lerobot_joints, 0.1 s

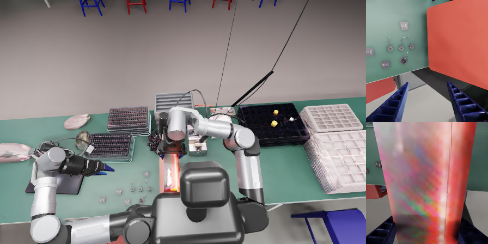R joints -120 -31 60 -81 -115 96 -5, 287 90 422, -1 17 -99, 0 -99 -17, 72. L joints 52 95 63 -88 137 94 95, 258 406 369, 13 -57 -81, 1 -82 57, 61. Camera -107 40 1315, 56 -2 -83, -7 -100 -2
{"right_j1.pos": -120.3, "right_j2.pos": -30.9, "right_j3.pos": 59.9, "right_j4.pos": -80.6, "right_j5.pos": -114.6, "right_j6.pos": 96.0, "right_j7.pos": -4.6, "right_grip.pos": 69, "left_j1.pos": 51.8, "left_j2.pos": 95.3, "left_j3.pos": 62.5, "left_j4.pos": -88.2, "left_j5.pos": 137.2, "left_j6.pos": 93.5, "left_j7.pos": 95.4, "left_grip.pos": 59}

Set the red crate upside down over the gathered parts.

{"right_j1.pos": -120.3, "right_j2.pos": -30.9, "right_j3.pos": 59.9, "right_j4.pos": -80.6, "right_j5.pos": -114.6, "right_j6.pos": 96.0, "right_j7.pos": -4.6, "right_grip.pos": 30, "left_j1.pos": 51.7, "left_j2.pos": 95.4, "left_j3.pos": 63.0, "left_j4.pos": -88.1, "left_j5.pos": 137.1, "left_j6.pos": 93.8, "left_j7.pos": 95.3, "left_grip.pos": 59}
